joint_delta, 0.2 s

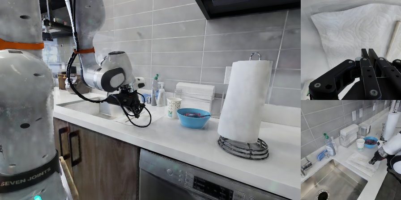R joints 3 -1 24 -161 15 187 -9, 444 194 208, 42 16 -89, -35 94 1, 8. Camera 19 -429 460, 62 75 -21, 78 -63 3

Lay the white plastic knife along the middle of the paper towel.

R532535498509599536412492
